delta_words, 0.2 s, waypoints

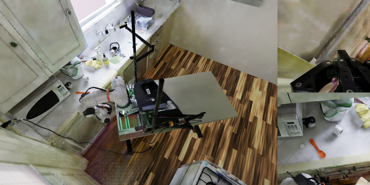R -450 1712 751, -29 72 63, 95 25 16, 3. Camera 1294, 0 85 53, 100 0 0

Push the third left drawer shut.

R right 29 up 46 near 26 tipaway 6 ccw 3 tipright 1 open 40
